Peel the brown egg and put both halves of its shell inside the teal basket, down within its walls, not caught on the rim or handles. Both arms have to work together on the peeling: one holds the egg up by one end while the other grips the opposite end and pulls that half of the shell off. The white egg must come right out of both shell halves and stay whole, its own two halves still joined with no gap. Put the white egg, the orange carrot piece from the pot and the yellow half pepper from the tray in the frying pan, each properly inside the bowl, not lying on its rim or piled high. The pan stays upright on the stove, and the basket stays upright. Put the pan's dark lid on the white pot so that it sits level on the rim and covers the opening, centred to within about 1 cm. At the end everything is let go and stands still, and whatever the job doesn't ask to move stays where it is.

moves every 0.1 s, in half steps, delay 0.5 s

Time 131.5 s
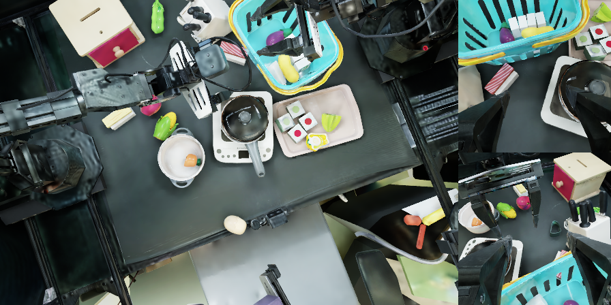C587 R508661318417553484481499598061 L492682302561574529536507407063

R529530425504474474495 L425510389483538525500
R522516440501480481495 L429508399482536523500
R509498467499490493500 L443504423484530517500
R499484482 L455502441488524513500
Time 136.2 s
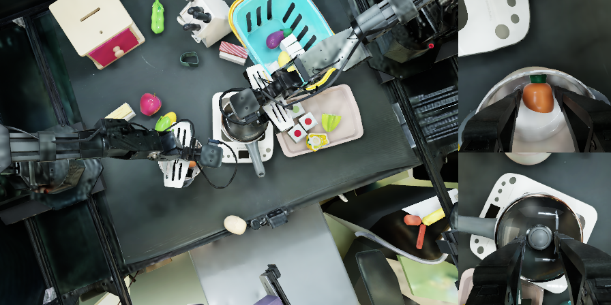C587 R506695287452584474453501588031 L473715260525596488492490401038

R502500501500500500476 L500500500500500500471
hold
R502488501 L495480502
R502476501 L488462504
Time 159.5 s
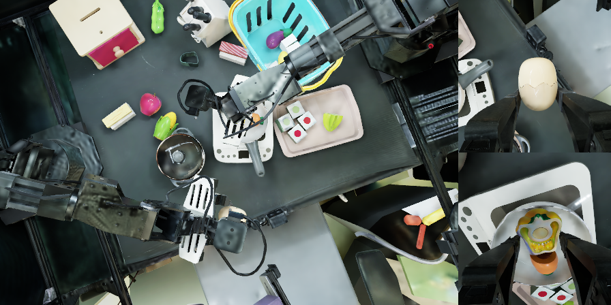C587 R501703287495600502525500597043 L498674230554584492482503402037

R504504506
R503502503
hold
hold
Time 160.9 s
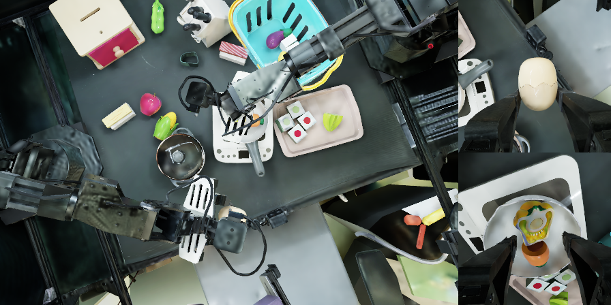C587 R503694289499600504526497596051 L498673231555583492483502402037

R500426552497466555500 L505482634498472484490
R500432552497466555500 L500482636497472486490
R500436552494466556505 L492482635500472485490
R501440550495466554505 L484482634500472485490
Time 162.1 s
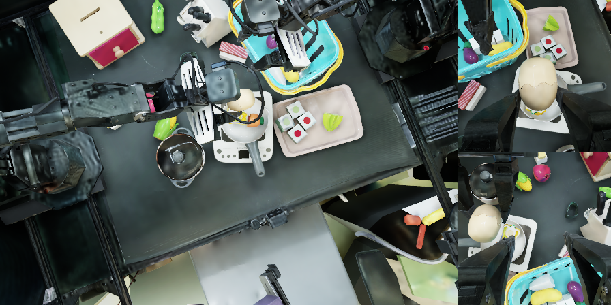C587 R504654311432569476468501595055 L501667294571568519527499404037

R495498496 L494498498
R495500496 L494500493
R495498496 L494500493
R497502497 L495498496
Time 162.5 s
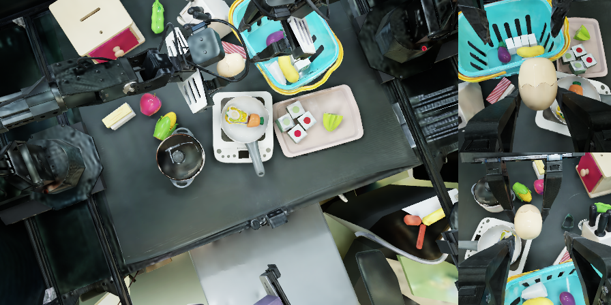C587 R504653313429565473465501594055 L497666307571565528537499407037

R499502497 L498500495
hold
hold
hold
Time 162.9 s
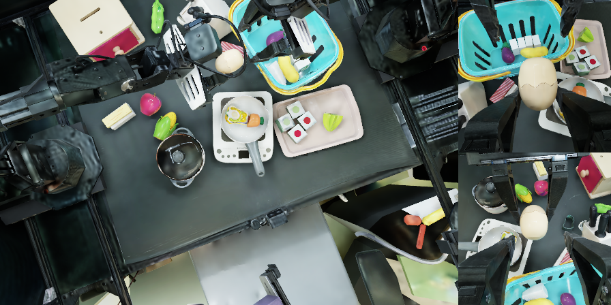C587 R504652313428564473466502594055 L496665307571564528537499407037

hold
hold
hold
R493506497
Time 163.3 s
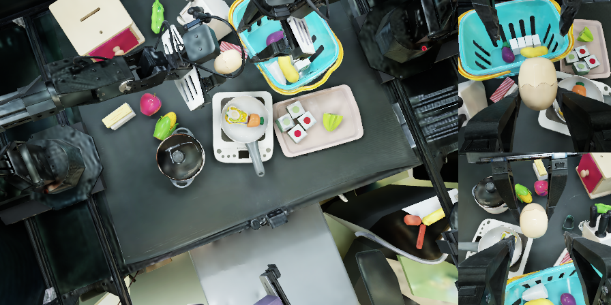C587 R504653313428564473466502594055 L496665307571564528537499407037

R488514493
R481522488
R478530485
R480532485
R485530485
R490524487
R493520491
R498512495
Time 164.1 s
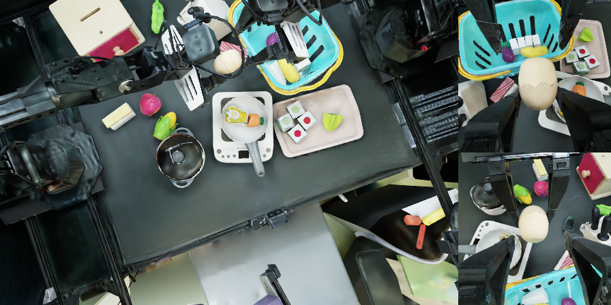C587 R501656311428564473466501594055 L496665307571564528537499407037

R502510496
R503506497500498500490
R503504497500498500490
R505506498499500497494
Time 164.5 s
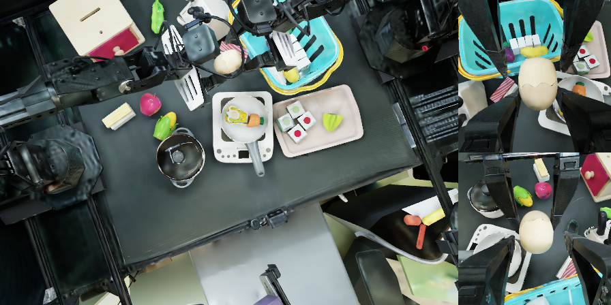C587 R498659310428564473466501594055 L496665307571564528537499407037

R504506500
R504506500
R504506500
R503504499500500500460
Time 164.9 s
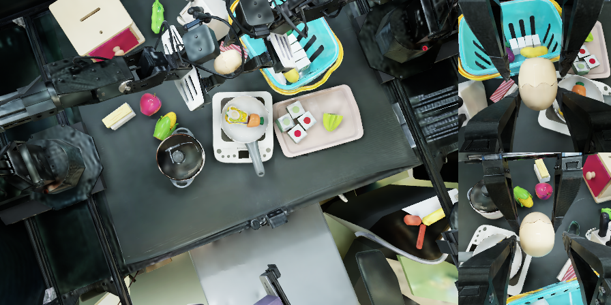C587 R497660309428563472465501594046 L496665307571564528537499407037

R501500498500500500460
R499498502500500500461
R499498502500500500461
R499498502500500500461
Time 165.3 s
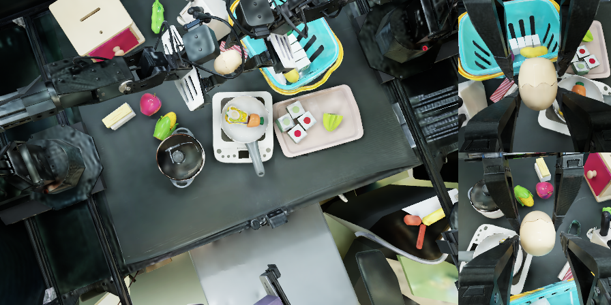C587 R498660309428564472465502594046 L496665307571564528537500407037

R506498502
R508494506
R516492509
R520490510
R523486512
R524486514
R537482522
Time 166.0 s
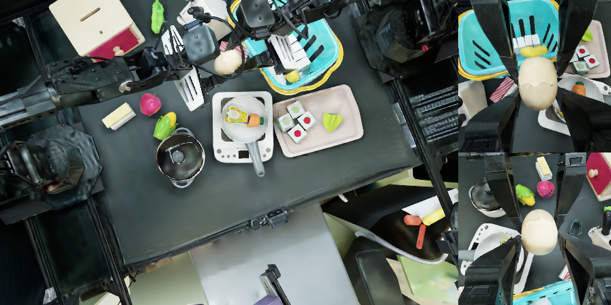C587 R499660309429564472465502594040 L496666306571564528537500407037

R547478528
R548504561505512483490
R543534591510520465490
R542556614513528453490
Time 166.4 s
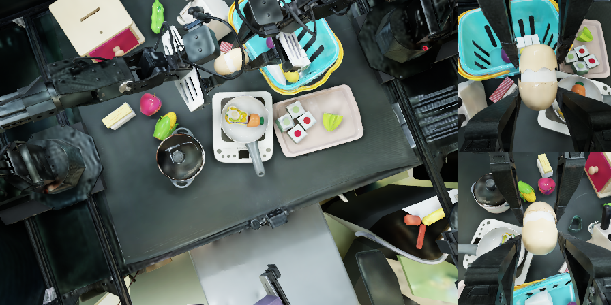C587 R503659310429564471464502593040 L496666306571564528537500407037

R540556623512534451490
R534568607509532456490
R528582589509528463490
R510598554505516476490
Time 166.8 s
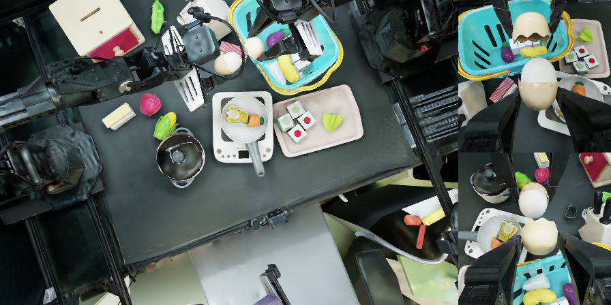C587 R511660318435572477469503595040 L496666306571564528537500407037

R499616528503508486490
R489620511502504496490
R485620505
R488604502
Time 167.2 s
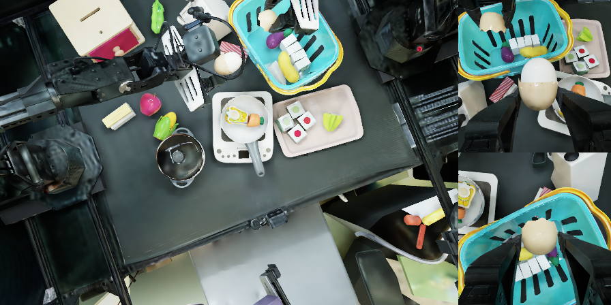C587 R518672337454588492488502599040 L496666306571564528537500407037

R491592501
R496564498
R500548500
R502526501
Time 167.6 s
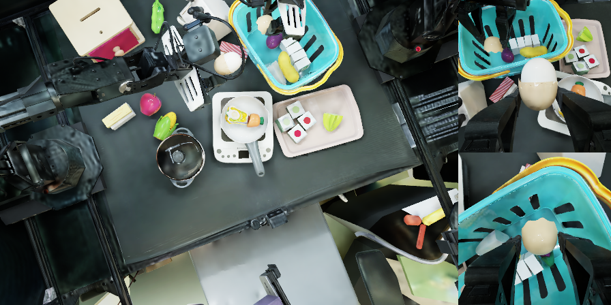C587 R517695340459591496492501600040 L496666306571564528537500407037

R500512500
R503506499
R503504499
hold
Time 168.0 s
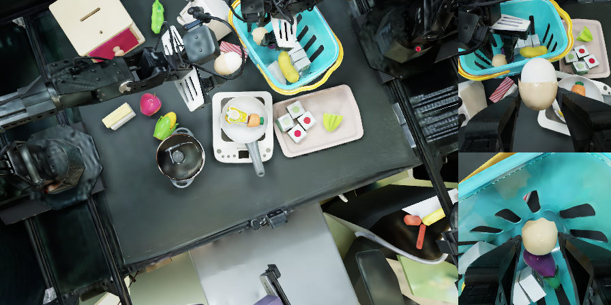C587 R516705340459591496493501600040 L496666306571564528537500407037

R503504499
hold
hold
hold
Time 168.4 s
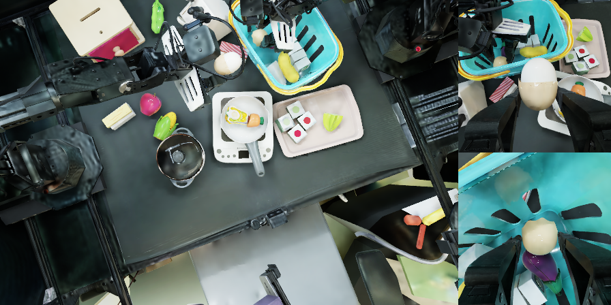C587 R516707340459591496493501600040 L496666306571564528537500407037

hold
hold
R500500500500500500514
R500500500500500500512
R500500500500500500510
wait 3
R500482500
R500466500
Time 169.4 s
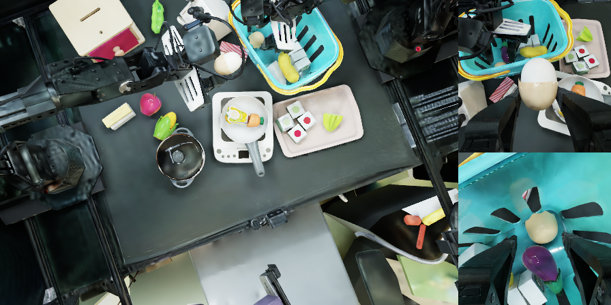C587 R516707340459591496493501600051 L496666306571564528537500407037

R504416502
R504372502
R504344502
R506338500500500506500
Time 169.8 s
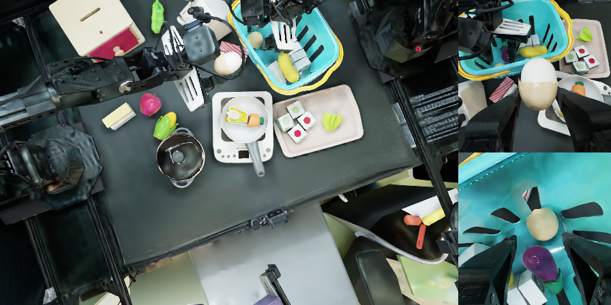C587 R517707340459591495492502600051 L496666306571564528537500407037

R491348475494488519500
R474358448490476535500
R458382424487470549500
R449398410485468557500
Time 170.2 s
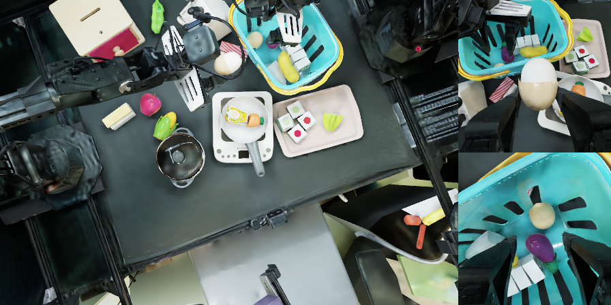C587 R519690340461592495492502600051 L496666306571564528537500407037

R446410404486474555500
R453424403487482547500
R466446415493490527500
R476464427497496514500
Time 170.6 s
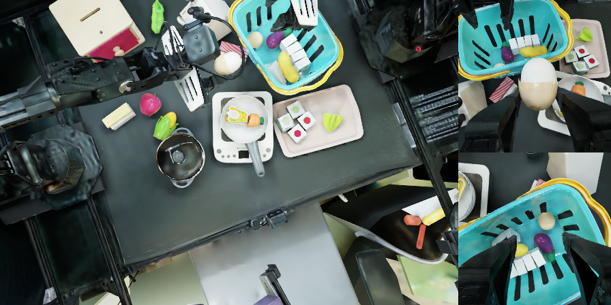C587 R516669333448584486479504598051 L496666306571564528537500407037

R481474457499498508500
R486478481500498506500
R488482497
R490484498
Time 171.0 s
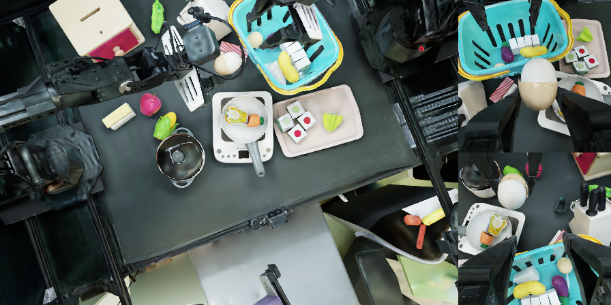C587 R508656316430566473466502594051 L496666306571564528537500407037

R489484500
R489484500
R494488500
R496492500
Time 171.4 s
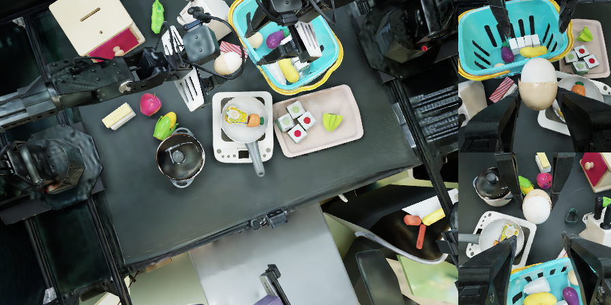C587 R508656312430565472464502593051 L496666306571564528537500407037

R497494501
hold
hold
hold
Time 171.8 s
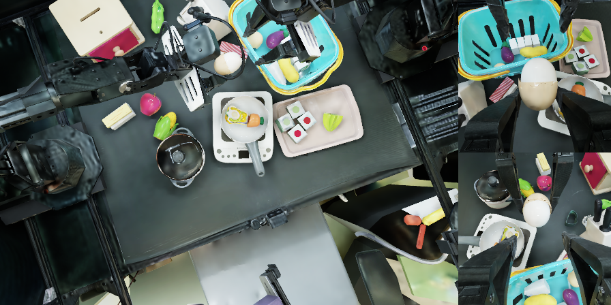C587 R507654312429564472464502593051 L496666306571564528537500407037

hold
R493506497
R484512496
R476520490
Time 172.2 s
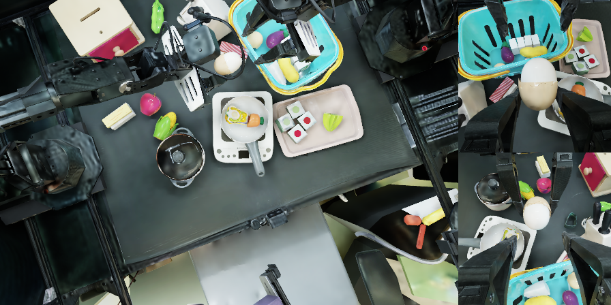C587 R506654312428564472464502593051 L496666306571564528537500407037

R471526486
R472526484
R475520483
R483514482
R487510484
R495506485
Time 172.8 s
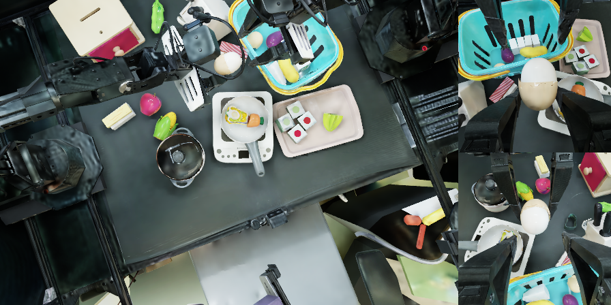C587 R502657311428564473466502594051 L496666306571564528537500407037

R500502489
R502498490500498500492
R504500491500498500492
R504498491500496500495
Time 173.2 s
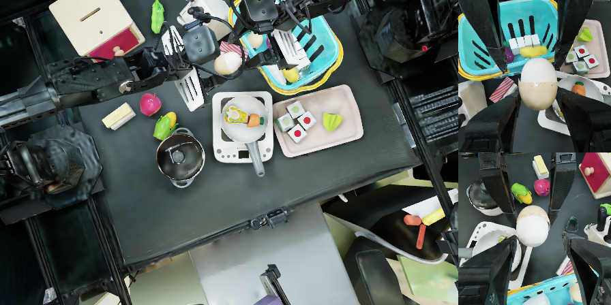C587 R499660311428564473466502594051 L496666306571564528537500407037

R502498494
R502498494
hold
R502500496500500500460
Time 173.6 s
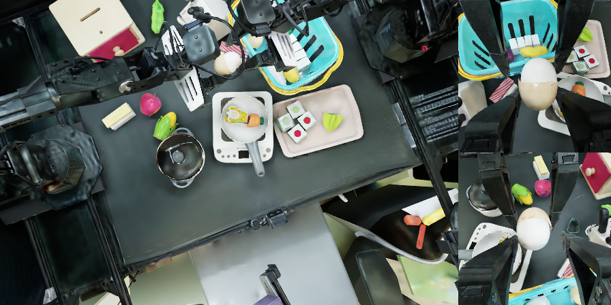C587 R498660310428564473466502594044 L496666306571564528537500407037

R501500498502500501460
R500500500500500500466
R500500500500500500466
R500500500500500500466
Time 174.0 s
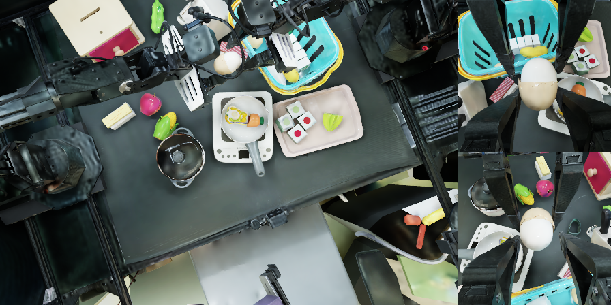C587 R498660309429564472465502594039 L496665307571564528537500407037

R504500502
R507496503
R513492505
R518490508
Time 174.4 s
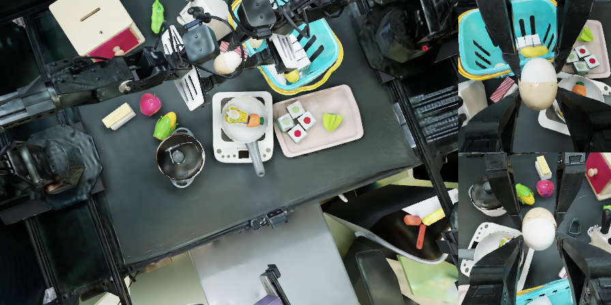C587 R499660309429564472465502594035 L496665306571564528537500407037

R524490510
R525492512
R537488515
R547484522
R556496512499504491490
R560512501499506482490
R546538471500510470490
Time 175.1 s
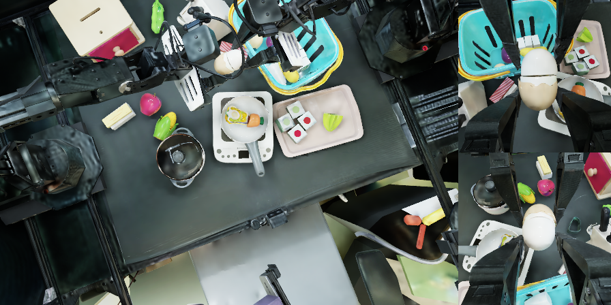C587 R501658309429564472464502593035 L496665306572564528537499407037

R533558446502512464490
R518560436507518466490
R509556437512524470490
R502548436515530480490
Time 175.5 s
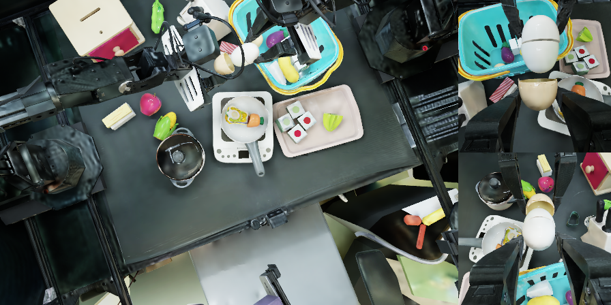C587 R509655311430566472467504594035 L496665306572564528537499407037

R498544436515534489490
R491544432515538500490 L507496516498498506490
R486548429516540504490 L516494528495496511490
R484552439513536505490 L531488556491488516490
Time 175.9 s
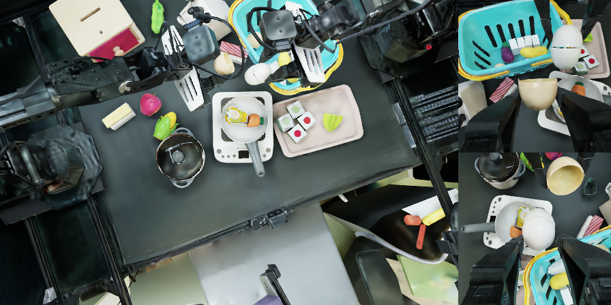C587 R514665301443580481481510598035 L496665306572564528537499407037

R484554450510530506490 L540484577489484521490
R484544470507522503490 L555484592489482528490
R488534482506516502490 L566486596488482530490
R492516492504508502490 L582498585489484528490
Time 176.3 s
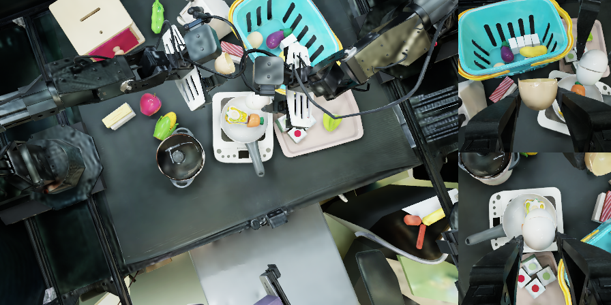C587 R514674286444583503510503599035 L498665309568568527538499408037

R496506500 L591508574488484525490
R497498503 L590530554488488525490
R497496503 L585548539488490523490
R498496506 L558572522487494521490
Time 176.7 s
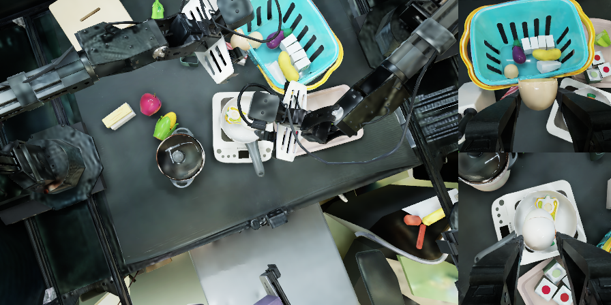C587 R512682280444582513523500597035 L507664321555579528547499412037

R498496506 L533586505488498519490
R498498504 L513590499489500517490
L505592498489500515490
L502588494490500513490
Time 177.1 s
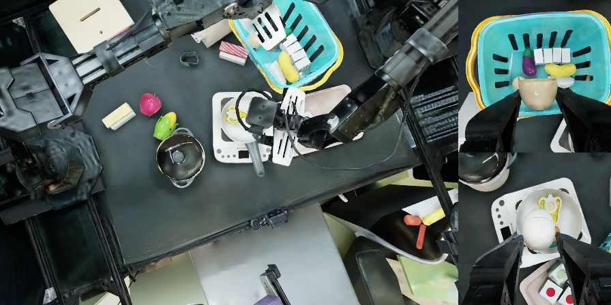C587 R511683280444582514524499597035 L522670333538589525555500417037

L500588496493500512490
L499568497494500508490
L501552498496500505490
L502532501
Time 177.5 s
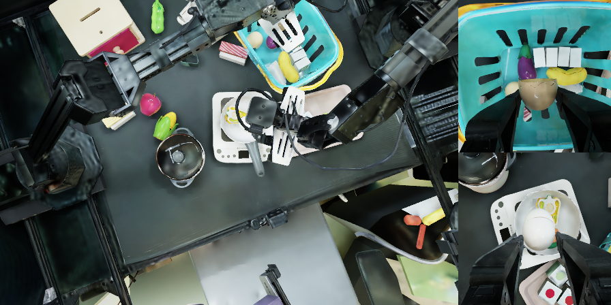C587 R511683280443581515524499597035 L526692334525595517556500417037

L503518503500500500490
L502506501
hold
hold
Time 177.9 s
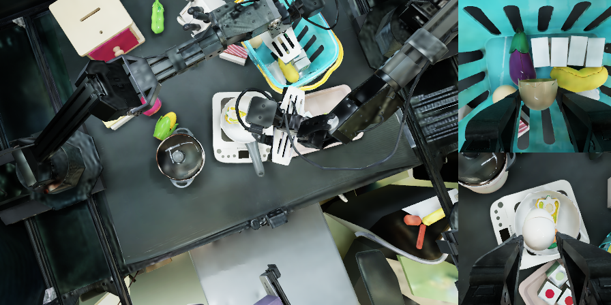C587 R511683280443581515524499597035 L525706333518597513556501417037

hold
hold
hold
hold
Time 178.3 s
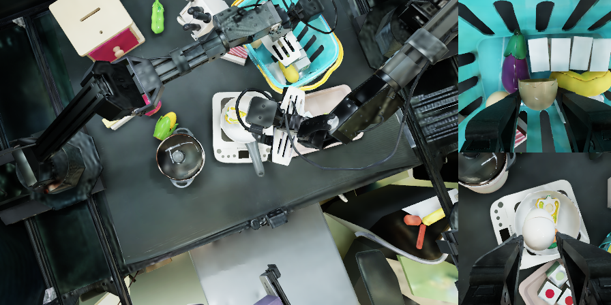C587 R511683280443581515524499597035 L526708333519597513556500417037

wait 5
R492514499497502501490 L497500501500500500514
R484528496497504503490 L497500501500500500514
R477546493497506503490 L497498501500498500511
R476560495497506503490
R482556501
R489548506
R497546514 L500484500
R498544514 L502468501501500498500
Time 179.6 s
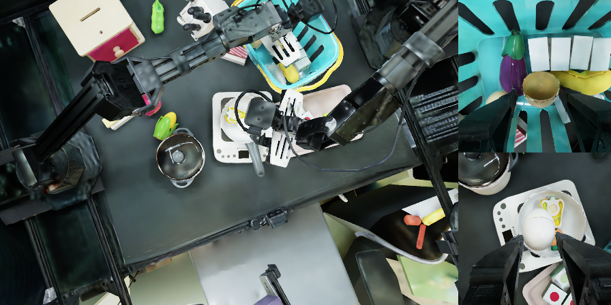C587 R509687278442580514526502597035 L526708333519597513556501417049

R498538514 L500428500505500493500
R498534514 L502392501508500486500
R498524514 L499352502513500479500
R502518516 L498336499514500477500
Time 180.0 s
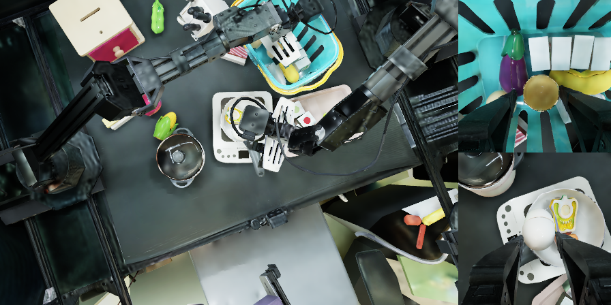C587 R507693277441579513527504596035 L525708333518598513556501417049

R501514518 L496344498513500479500
R502514516 L497356497512500481500
R502514516 L495384496511500485500
R502512516 L498402495510500487500
